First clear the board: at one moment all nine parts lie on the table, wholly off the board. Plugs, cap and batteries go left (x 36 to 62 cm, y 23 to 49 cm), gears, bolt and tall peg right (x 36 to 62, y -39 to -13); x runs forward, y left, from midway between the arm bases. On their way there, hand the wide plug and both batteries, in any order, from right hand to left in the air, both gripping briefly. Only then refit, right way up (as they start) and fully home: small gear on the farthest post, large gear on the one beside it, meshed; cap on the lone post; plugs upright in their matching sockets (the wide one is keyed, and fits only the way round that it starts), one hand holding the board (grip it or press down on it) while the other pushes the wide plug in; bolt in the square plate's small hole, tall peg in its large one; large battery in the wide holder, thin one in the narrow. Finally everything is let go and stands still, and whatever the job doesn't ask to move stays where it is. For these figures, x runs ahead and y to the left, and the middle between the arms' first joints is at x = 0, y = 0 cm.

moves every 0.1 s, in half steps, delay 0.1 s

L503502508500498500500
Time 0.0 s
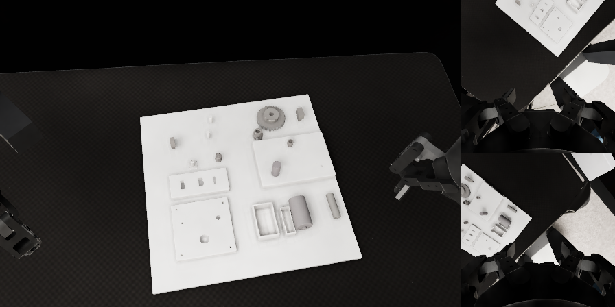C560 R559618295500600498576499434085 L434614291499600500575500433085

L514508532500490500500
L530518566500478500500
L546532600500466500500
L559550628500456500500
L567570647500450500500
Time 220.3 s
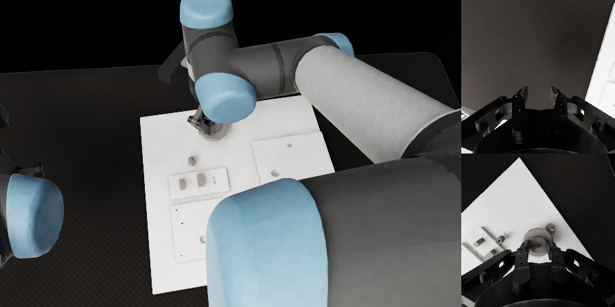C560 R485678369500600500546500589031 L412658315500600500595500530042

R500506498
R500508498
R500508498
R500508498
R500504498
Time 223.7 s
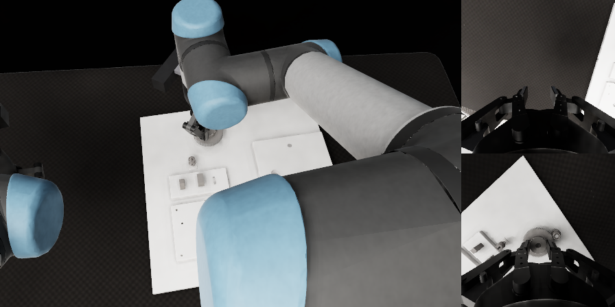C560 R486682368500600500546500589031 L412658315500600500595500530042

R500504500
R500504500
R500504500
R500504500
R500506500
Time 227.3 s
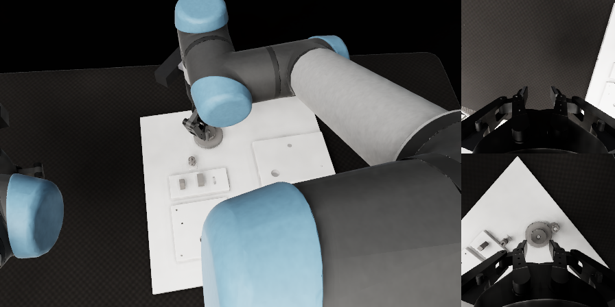C560 R489676366500600499559500581041 L412658315500600500595500530042

R541458481502546500500
R536464484500546500500
R521478492500530500500
R510488497500512500500
R504496500
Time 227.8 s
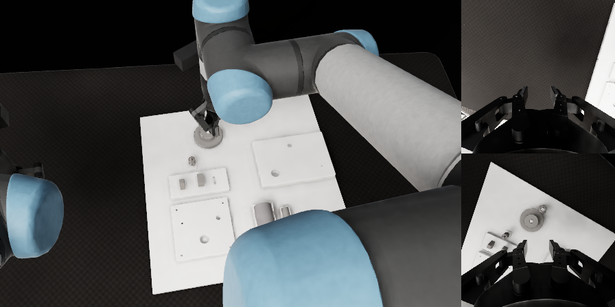C560 R495670363500600500579500562041 L412658315500600500595500530042

R504496500
R504496500
R504496500
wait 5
R520500498500504500500
R574498489500512500500
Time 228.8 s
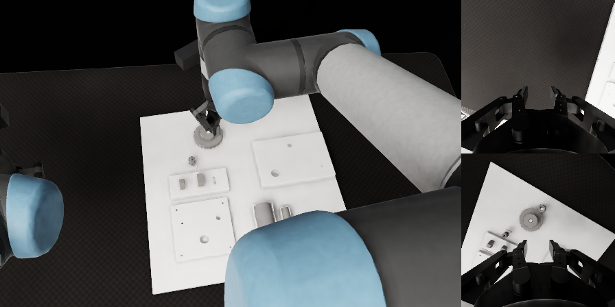C560 R496670363500600500579500562041 L412658315500600500595500530042

R647498469500524500500
R706498442500534500500
R734504411500542500500
R733508385502544500500
R709516366502544500500
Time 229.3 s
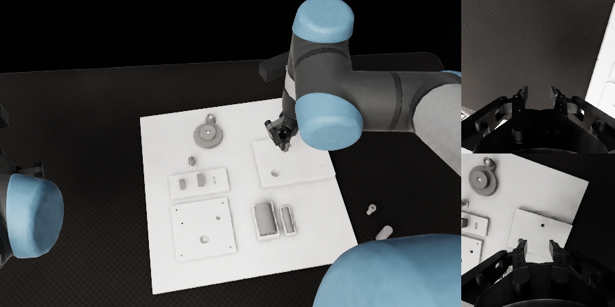C560 R539670348500600499592500539041 L412658315500600500595500530042

R669518365502540500500
R621518384500532500500
R570512424500520500500
R528506467500508502500
R507502493
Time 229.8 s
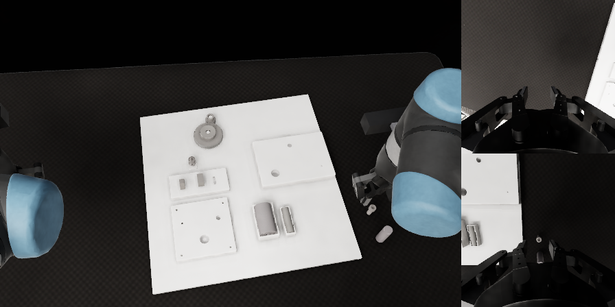C560 R565673326500600500598500518041 L412658315500600500595500530042

hold
hold
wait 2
R500522502
R500562502
R498580500
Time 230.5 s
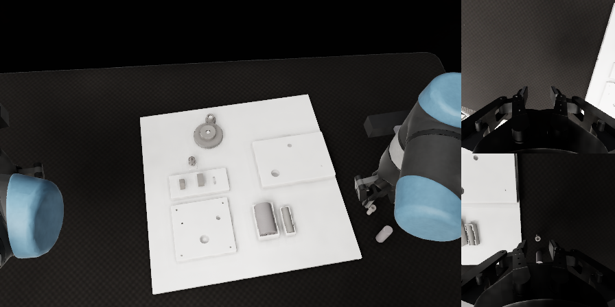C560 R565677326500600500598500518041 L412658315500600500595500530042

R498554498
R498518500
hold
hold
hold
R498502500500500500460
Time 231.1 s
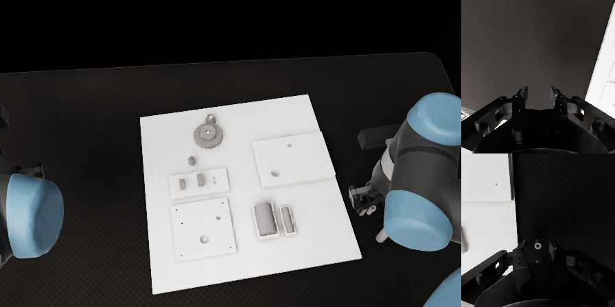C560 R565684326500600500598500518041 L412658315500600500595500530042

R498500500500500500460
R500500500500500500460
R500500500500500500474
R500500500500500500488
R500500500500500500489
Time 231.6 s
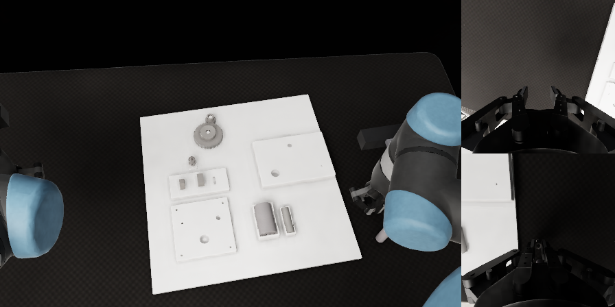C560 R565684326500600500598500518012 L412658315500600500595500530042

R500500500500500500489
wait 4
R500480500
R500460500
R482440500514500502490
R464432500526500503490
R446432498522500503490
R440436497510500501490
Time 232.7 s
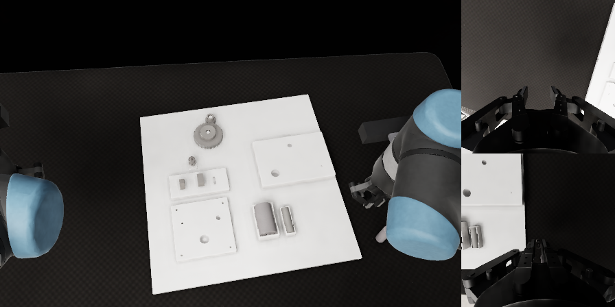C560 R560672326498599511598500518012 L412658315500600500595500530042

R444450497
R452458498
R474478499
R488490499
hold
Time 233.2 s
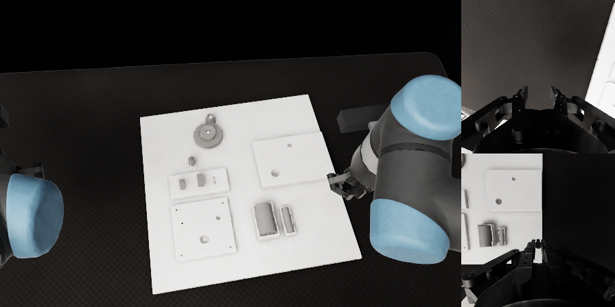C560 R551665325498599511598500518012 L412658315500600500595500530042

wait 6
R486502502
R444508509
R387516515504500498490
R337524515
R304528503508500501490
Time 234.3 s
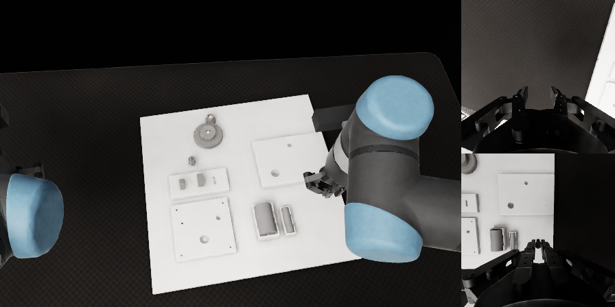C560 R534667327499599513598499518012 L412658315500600500595500530042

R290532487508500503490
R300530470510500503490
R335526464506500503490
R393518471
R451510486
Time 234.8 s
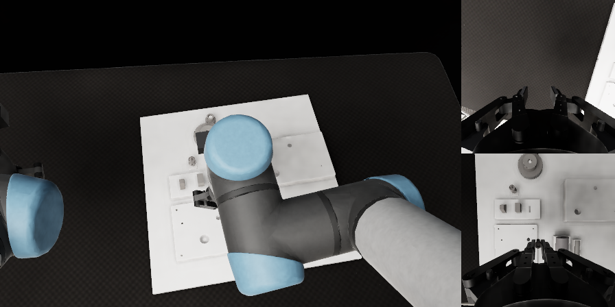C560 R494673321497598518598500518012 L412658315500600500595500530042

R488504499
hold
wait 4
R500512500
R500536500
R500546500
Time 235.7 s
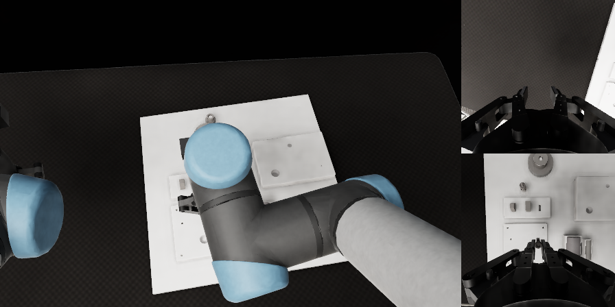C560 R492675321497598518598500518012 L412658315500600500595500530042

R500532498
R500512498
R500504496
R500502496
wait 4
R500502498502500500490
R500502496
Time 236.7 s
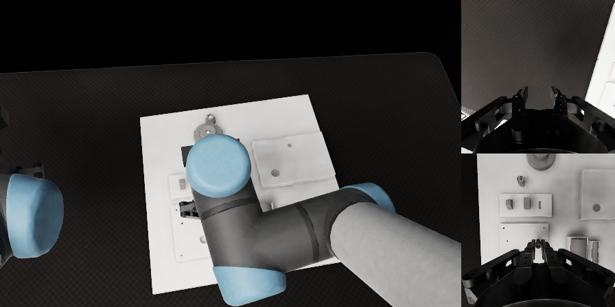C560 R492680321497598519598500518012 L412658315500600500595500530042

R500504498
hold
R500504500
hold
R500504500
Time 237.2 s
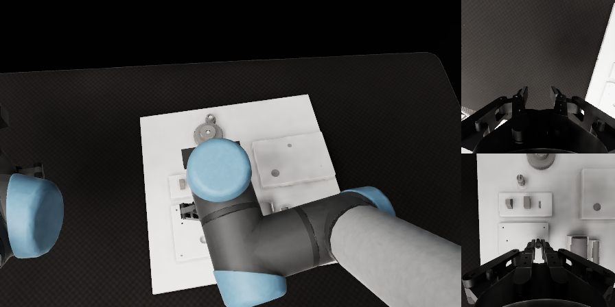C560 R492680320497598519598500518012 L412658315500600500595500530042

R500504500
R500504500
R500504498
R500504498
R500504498
R500504498
R500504498
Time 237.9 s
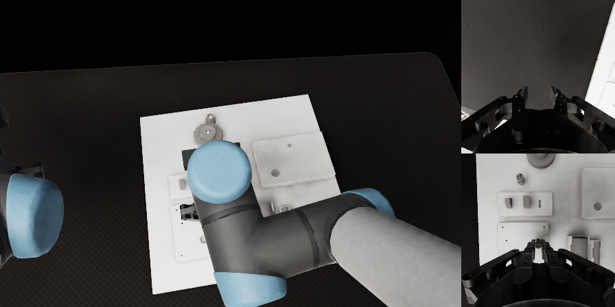C560 R492681320497598519598500518012 L412658315500600500595500530042

R500504500498500500490
R500504500494500499490
R500502500488500499490
R500502502486500498490
R500502502484500498490
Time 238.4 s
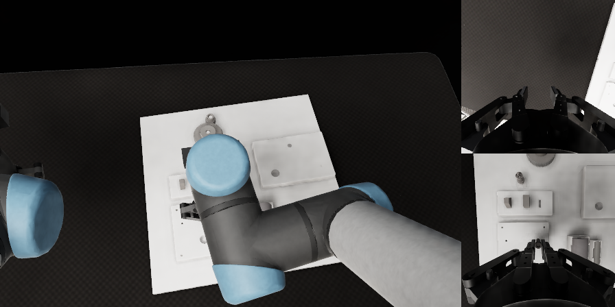C560 R492681320497599514598500517012 L412658315500600500595500530042

R500504502484500496490
R500502502484500498490
R500502504486500498490
R500504502488500499490
R500504502490500499490
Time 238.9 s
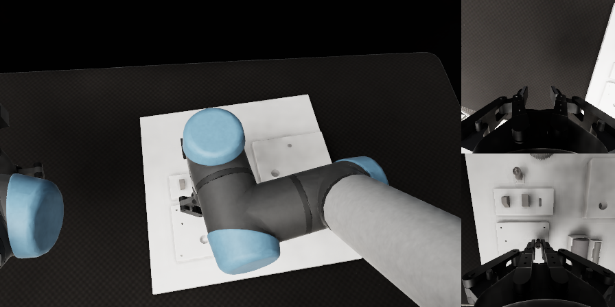C560 R492682321500600503598500517012 L412658315500600500595500530042

R500504502
R500504500
R500504500
R500504500
R500504500
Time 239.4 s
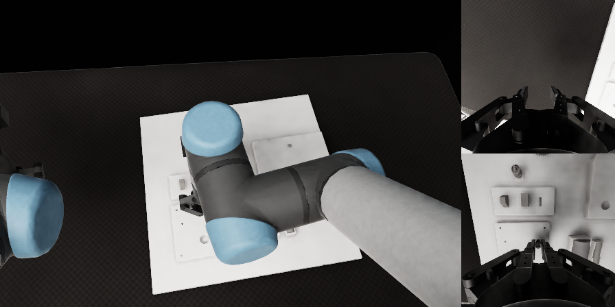C560 R492682321500600501598500517012 L412658315500600500595500530042

R500504500
hold
R500504500
hold
hold
R500500500
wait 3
R500500500500500500523
R500500500500500500523
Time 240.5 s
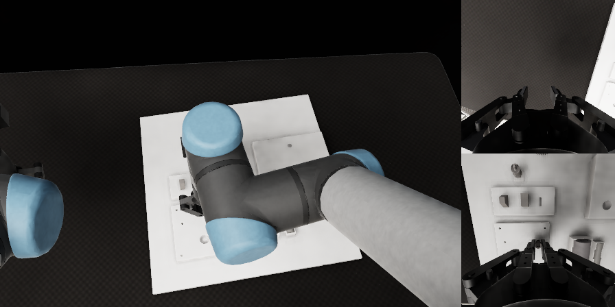C560 R492683321500600501598500517012 L412658315500600500595500530042

R500500500500500500523
R500500500500500500514
hold
hold
hold
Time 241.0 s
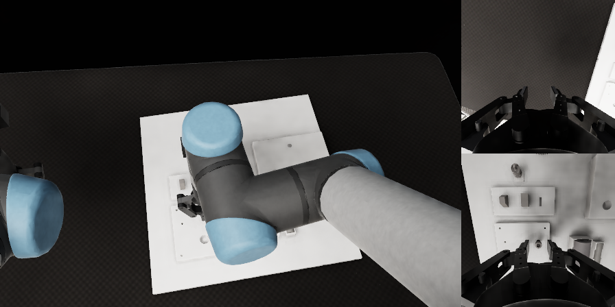C560 R492683321500600501598500517034 L412658315500600500595500530042

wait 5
R500486500
R500470500
R512452499
R526446499
R540446499
R545450497
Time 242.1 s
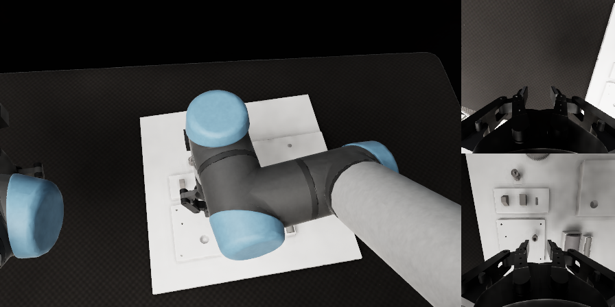C560 R496674320500600500598500517034 L412658315500600500595500530042

R543460497
R538466499
R522480501
R510488501
hold
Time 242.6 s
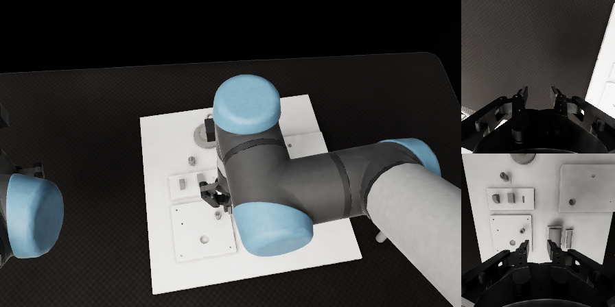C560 R502668320500600500598500517034 L412658315500600500595500530042

hold
hold
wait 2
R516500504
R561502511
R621504516
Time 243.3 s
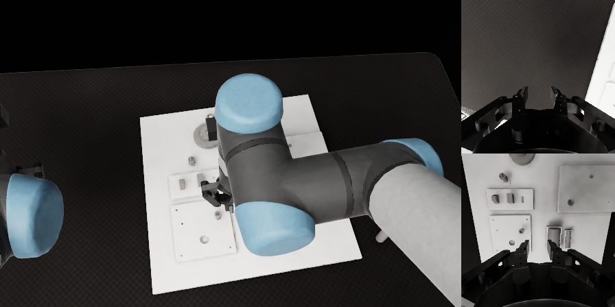C560 R506668321500600501598500517034 L412658315500600500595500530042

R674504513
R703506500
R714508481
R702510464498500500500
R675510454
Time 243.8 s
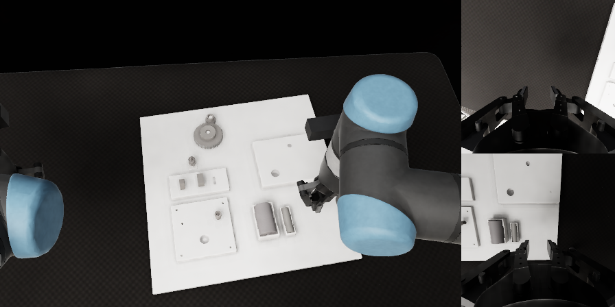C560 R550670319500600500598500517034 L412658315500600500595500530042

R634508456
R585506466
R536502484
R508500497
hold
